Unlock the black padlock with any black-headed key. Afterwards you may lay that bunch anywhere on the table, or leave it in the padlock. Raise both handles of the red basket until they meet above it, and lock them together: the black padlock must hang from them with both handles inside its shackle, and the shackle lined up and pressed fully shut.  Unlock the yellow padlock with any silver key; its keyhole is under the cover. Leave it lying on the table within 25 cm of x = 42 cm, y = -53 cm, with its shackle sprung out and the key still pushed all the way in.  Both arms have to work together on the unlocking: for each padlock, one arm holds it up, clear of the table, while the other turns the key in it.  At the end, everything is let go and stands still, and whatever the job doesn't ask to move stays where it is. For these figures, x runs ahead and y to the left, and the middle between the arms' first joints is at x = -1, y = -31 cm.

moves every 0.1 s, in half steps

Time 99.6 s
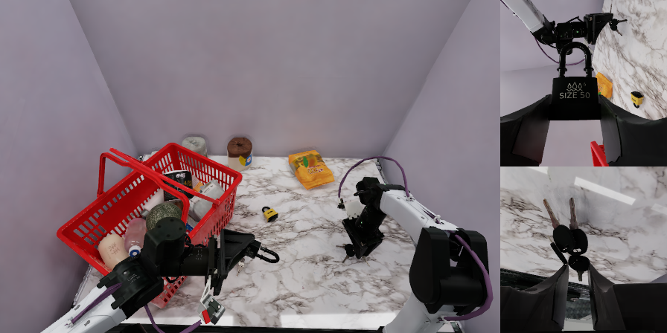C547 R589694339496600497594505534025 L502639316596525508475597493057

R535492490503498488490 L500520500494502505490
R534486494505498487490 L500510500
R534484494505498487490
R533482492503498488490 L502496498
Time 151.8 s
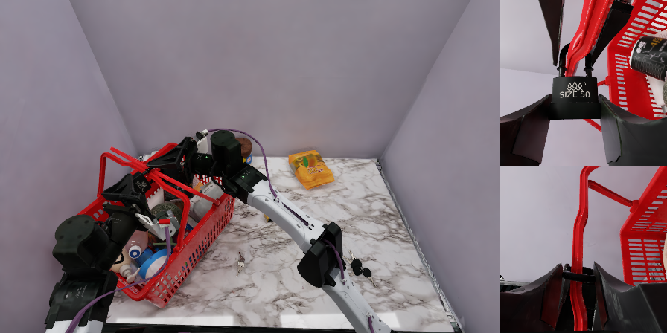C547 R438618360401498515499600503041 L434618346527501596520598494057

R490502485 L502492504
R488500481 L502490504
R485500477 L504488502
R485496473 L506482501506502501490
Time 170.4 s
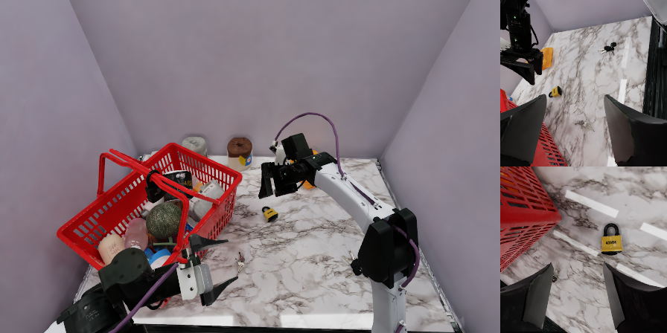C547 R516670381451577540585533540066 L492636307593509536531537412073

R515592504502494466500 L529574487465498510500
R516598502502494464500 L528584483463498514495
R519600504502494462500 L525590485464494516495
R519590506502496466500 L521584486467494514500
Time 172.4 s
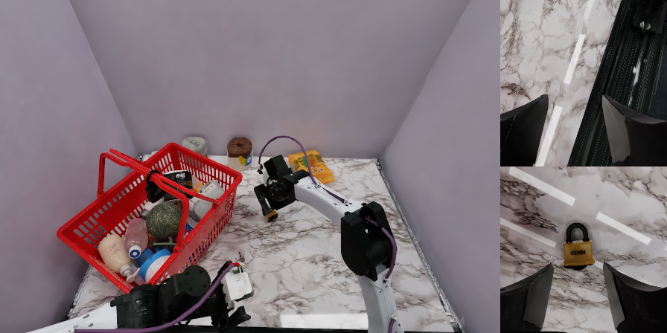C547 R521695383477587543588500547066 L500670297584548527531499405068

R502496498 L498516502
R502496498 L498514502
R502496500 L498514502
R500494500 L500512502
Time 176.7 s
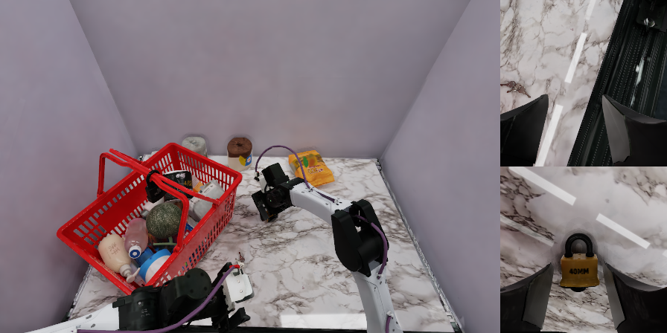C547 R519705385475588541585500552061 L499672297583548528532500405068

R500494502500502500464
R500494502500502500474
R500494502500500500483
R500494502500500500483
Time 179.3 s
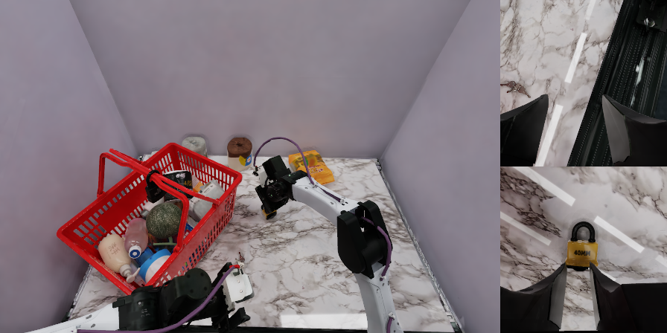C547 R519697383472587540580498560030 L499672297583548528532500405068

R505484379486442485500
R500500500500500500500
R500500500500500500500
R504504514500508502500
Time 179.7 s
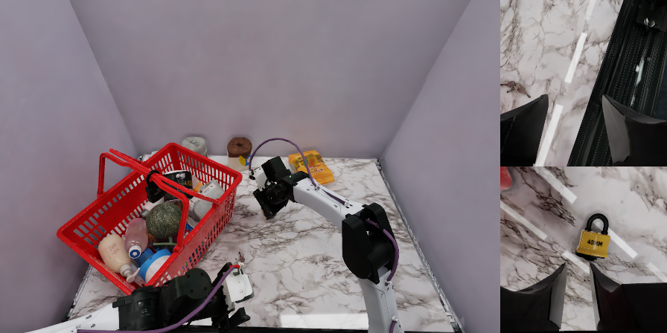C547 R517694380468587538573497568030 L499672297583548528532500405068

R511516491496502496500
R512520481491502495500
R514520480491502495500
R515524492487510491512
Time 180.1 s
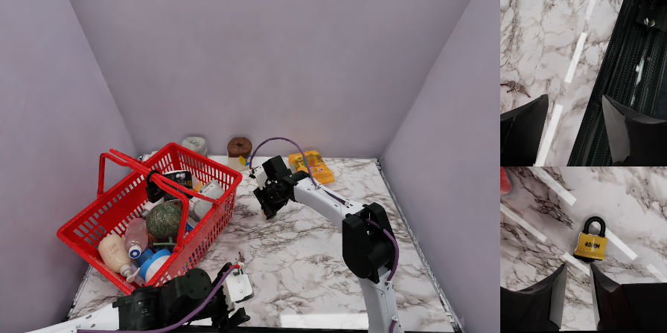C547 R517694381468586539574497567032 L499672297583548528532500405068

R517530504481520488512
R516534516474528485521
R520540520470534483513
R527548507468534481518
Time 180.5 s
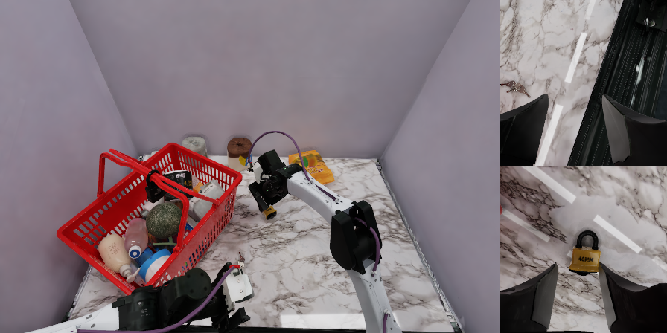C547 R516695388473589538580498560055 L499672297583548528532500405068

R534552494466532482509
R532554480470524483507
R529554471476516486500
R526550465481510488500
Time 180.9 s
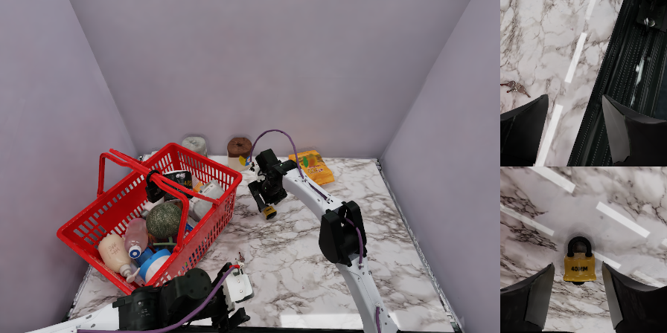C547 R517701390480592533586500552063 L499672297583548528532500405068

R521538470487506491500
R519536476489504491500
R516534480491504493500
R514528484493502495500
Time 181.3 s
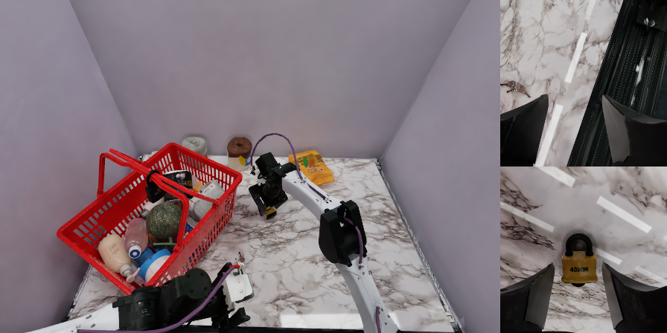C547 R518704388482593531586500551063 L499672297583548528532500405068

R514532484493502495500
R514534482493502493500
R514530482493502495500
R514524484493502495500
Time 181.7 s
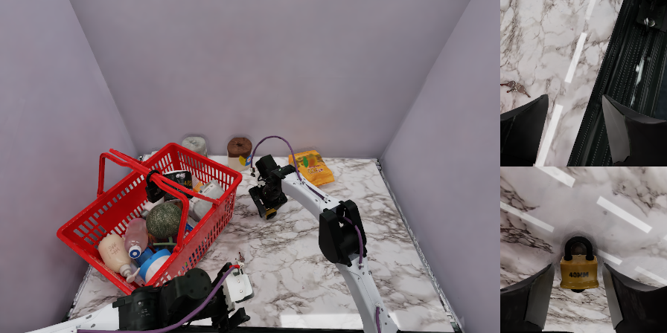C547 R518706388482594530586500551063 L499672297583548528532500405068

R514520484493502495500
R514514484493502495500
R512514485493502495500
R514514484493502495500
R514514484493502495500
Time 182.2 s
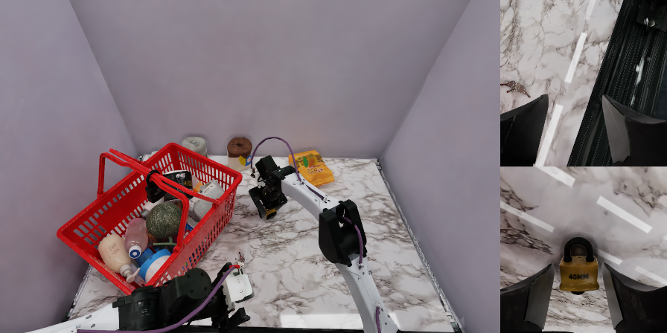C547 R518707388482594530586500551063 L499672297583548528532500405068

R512514485493502495500
R511508489495502494500
R509506491496502496500
R509504491496502496500
R509504491
R509504491
R509504491
R509504491
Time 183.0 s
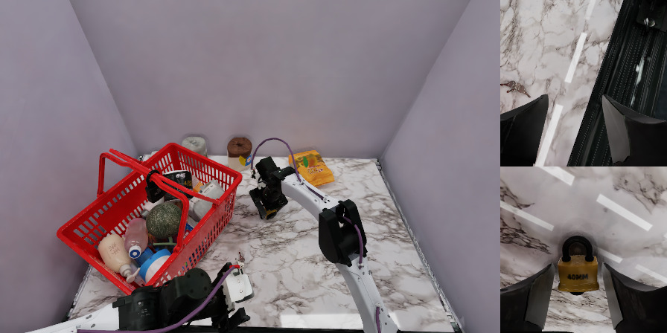C547 R519708387483594530587500550063 L499672297583548528532500405068

R507504491
R505504491
R503504494
R503504494
R503502494
R501502494
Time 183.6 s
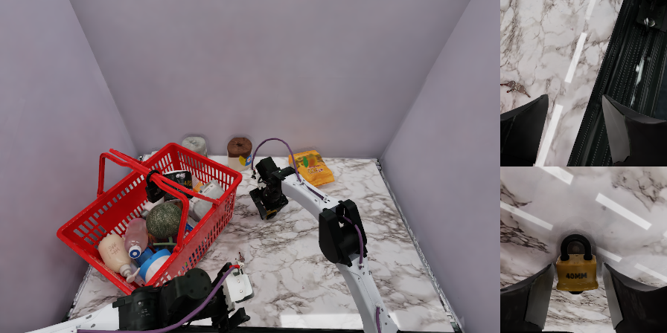C547 R519708387484594530587499550063 L499672297583548528532500405068

R502502496
R502502496
R500502496
R500502496
R500502496
hold
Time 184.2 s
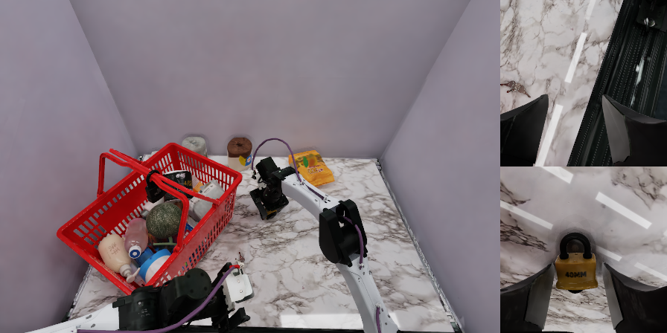C547 R520708387485594529587499550063 L499672297583548528532500405068

hold
R496498502502500502500
R492494505
R489490509504500504500
R485486514507500505500
R485486514507500505500
R487486513507500505500
R487488513507500505500
R487486513507500505500
R487486513507500505500
R488486515507500505500
R488486515507500505500
R489488513507500505500
R489488513507500505500
R489488513506500503500
R489488513506500503500
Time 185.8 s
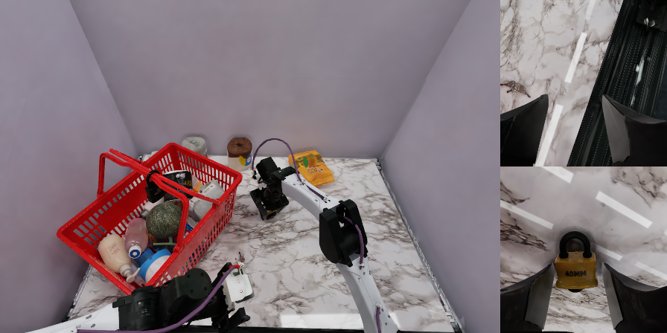C547 R520708386485595529587499549063 L499672297583548528532500405068

R489488511506498503500
R489490511506498503500
R491492511506498503500
R493492511506498503500
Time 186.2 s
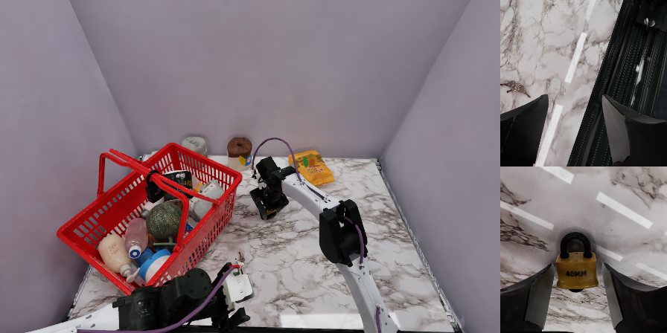C547 R520708387484594529587499549063 L499672297583548528532500405068

R493492509504498504500
R495494507
R496494504
R498494502
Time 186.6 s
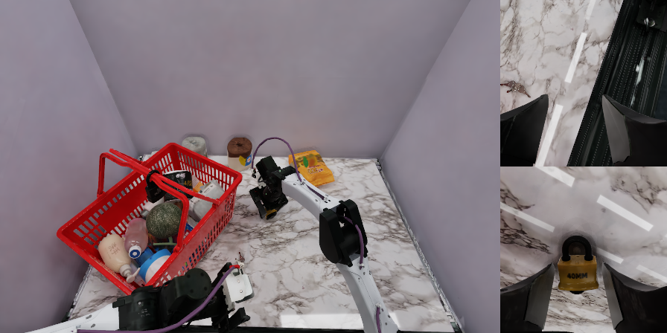C547 R519707388483594531587500549063 L499672297583548528532500405068

R498496502
hold
hold
R500498502500500498493
R498500504500500498493
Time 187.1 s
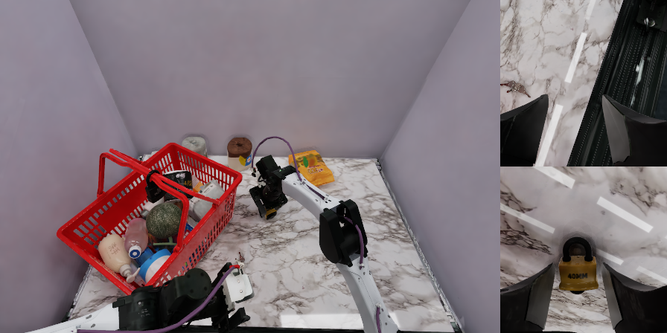C547 R518706389482593532587500549059 L499672297583548528532500405068

R498502502500500498467
R504512496498500496471
R507522489493500495479
R509524487493500495486
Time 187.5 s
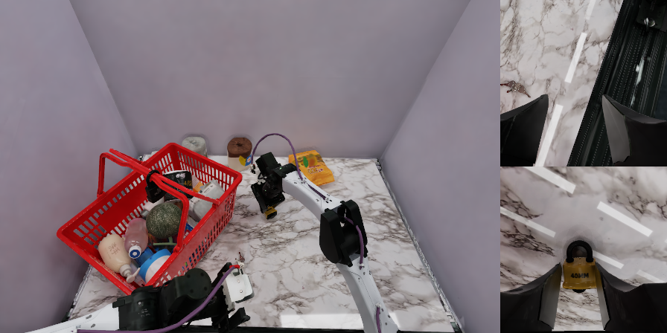C547 R517704390481592534587500549044 L499672297583548528532500405068

R507524487493500495485
R507524487493500495485
R509524489493500495490
R509522489493500495490
R509522489493500495490
R507522489493500495490
R507522489493500495490
R509522489493500495490
R509520491493500495490
R509520491494500497490
R507520491494500497490
R505520491496500496490
R505520489494500497490
R505520489494500497490
R507520489494500497490
R505520489494500497490
R505520489494500497514
R505520489493500495513
R505520489494500497512
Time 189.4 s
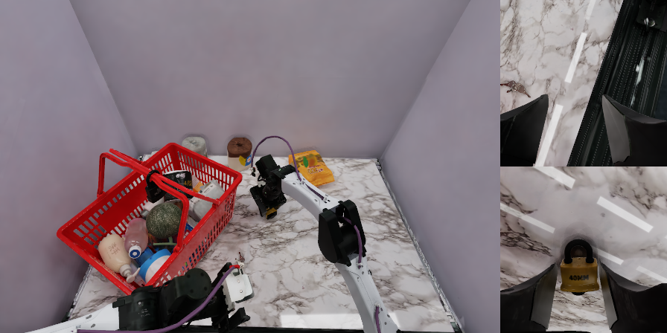C547 R518707388483594530587500549055 L499672297583548528532500405068

hold
R496486504
R496486504
R496486504
R496486504
R496486504
R496486504
R496486504
R496486504
R496486504
R496486504
R496486504
R494486505
R496486504
R496486504
R496488504
R496488504504500504473
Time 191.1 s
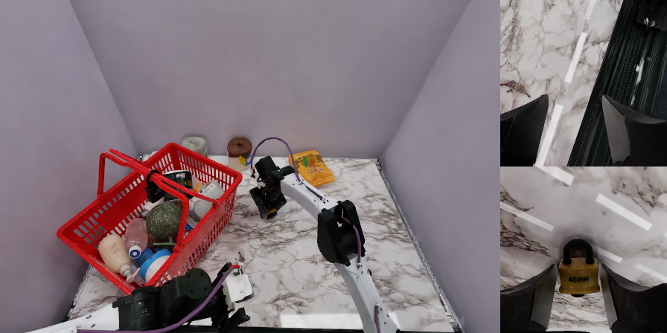C547 R519708388484594530587499549052 L499672297583548528532500405068

R496488504504500504473
R496488504502500504479
R494488505502500504485
R494488505502500504485
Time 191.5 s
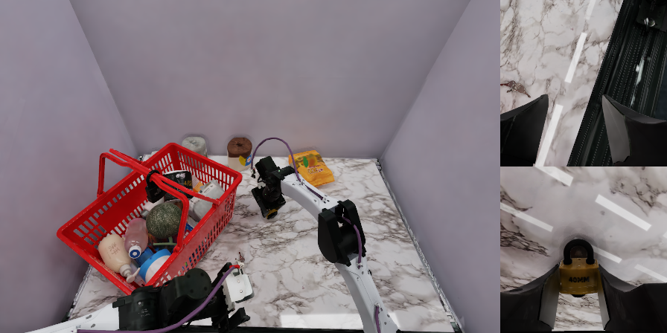C547 R519708388484594530587499550044 L499672297583548528532500405068

R494488505502500504485
R494488503
R494488503
R494488503
R494488503
R494488505
R494488503
R494488503
R496488502
R496490502
R496490502
R496490502
R496490502
R496490502
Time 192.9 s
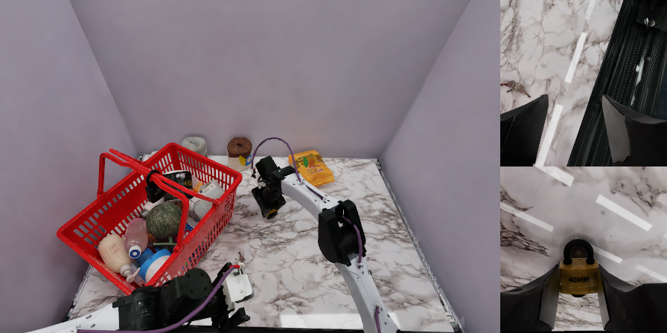C547 R519708388483594530587499550044 L499672297583548528532500405068

R496490502
R496492504
R498492504
R499492506
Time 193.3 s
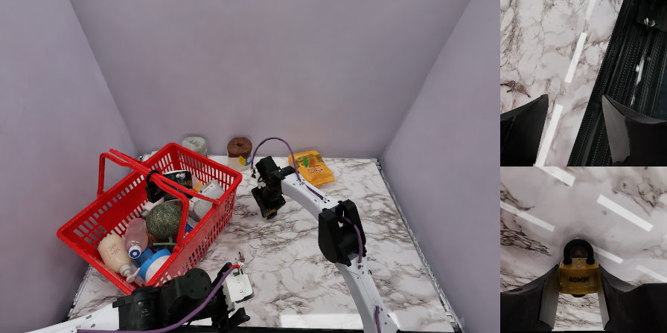C547 R519708388483594530587500550044 L499672297583548528532500405068

R501492506
R501492506
R501492506
R498492504
R498492504
R501492506
R501492506
R501486506
R498478504
R502466502
R506456497
R509446493
R513438487
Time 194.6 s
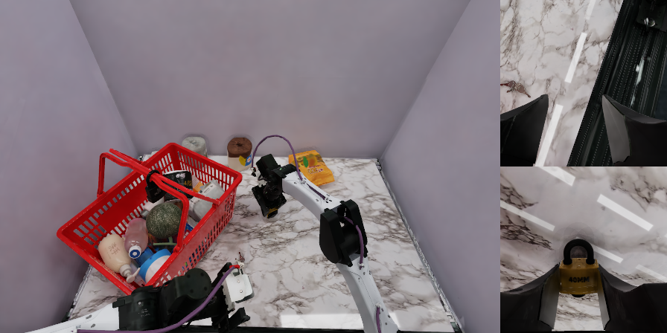C547 R519704387482594530587500550044 L499672297583548528532500405068

R514444466502486498490
R516458446500470496490
R520478425495456492490
R516492422495448494490
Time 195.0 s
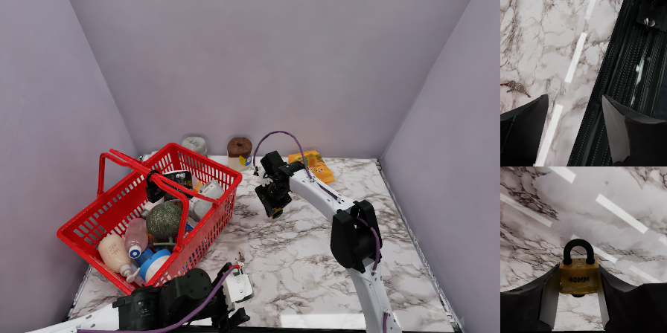C547 R523696380480594528581500558044 L499672297583548528532500405068

R508498423498444496490
R501502419498440498490
R495500418500438498490
R493500416502438500490
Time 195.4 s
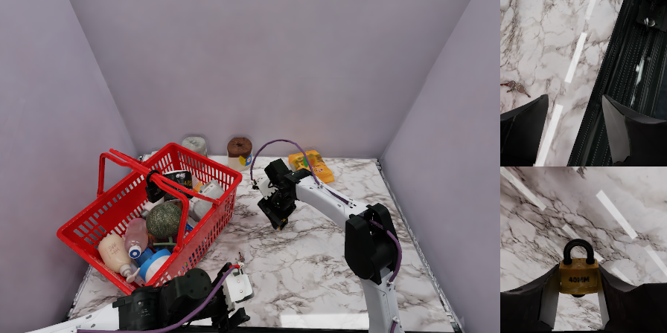C547 R525695367476595520564500577044 L499672297583548528532500405068

R495504414502438502490
R496508412500438502490
R496510412500438502490
R495514414500438502490
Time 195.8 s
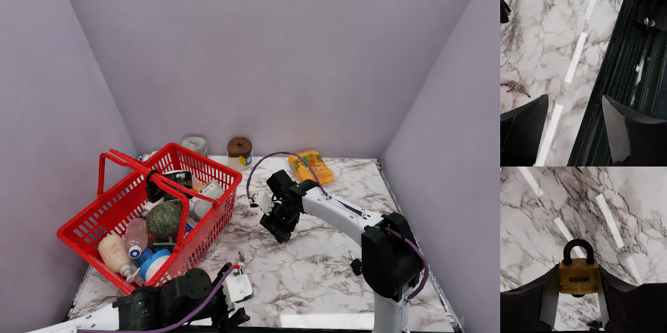C547 R526693354471595513541500591044 L499672297583548528532500405068

R494518408498438502490
R496520406498438502490
R497522404496438502490
R499524403496440502490
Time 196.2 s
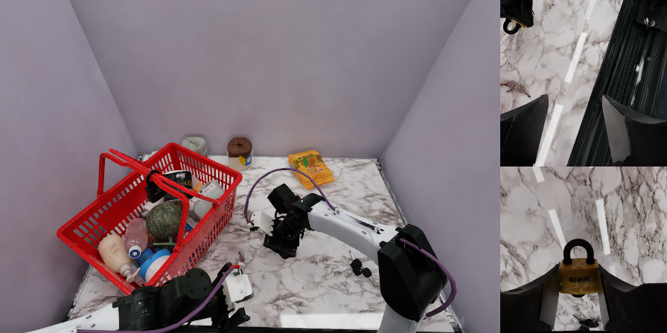C547 R527694340468595505515500599044 L499672297583548528532500405068

R499526403496440502490
R499528403496440502490
R501530401496440502490
R501530401494440503490
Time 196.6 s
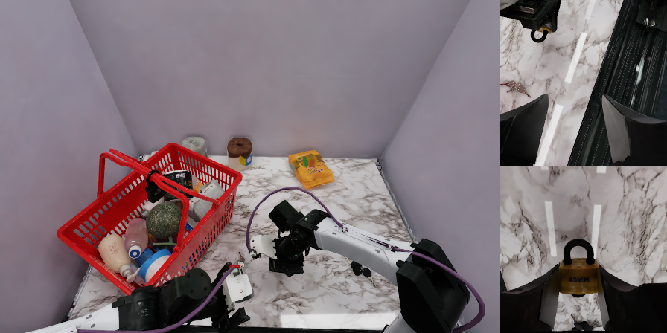C547 R528695326467594497489499599044 L499672297583548528532500405068

R505530403494440503490
R506530407492442501490
R506528429492456501490
R505526435492460499490
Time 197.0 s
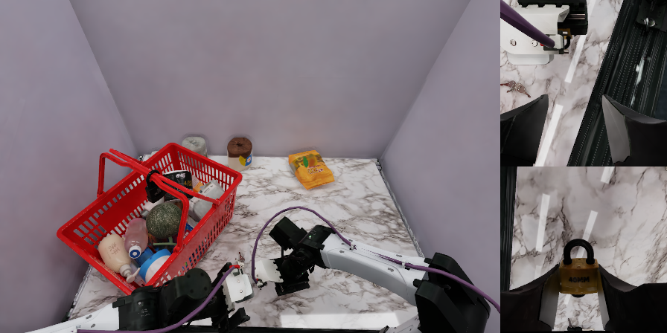C547 R528696315467594490465498594044 L499672297583548528532500405068

R509526439490464497490
R511528438490466497490
R512526440490470497490
R511526453487478495490
